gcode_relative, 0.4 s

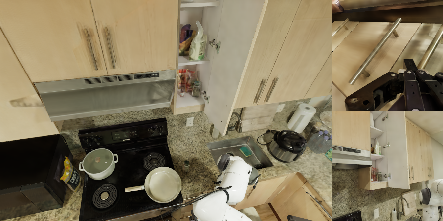R 362 -124 -77, 41 57 -71, 47 54 70, 1. Camera -218 289 1463, 74 -16 -65, -21 -98 0

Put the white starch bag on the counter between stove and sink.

G91 G1 X-4.2 Y-3.5 Z93.7 A8.3 B24.0 C-17.6 S0.3
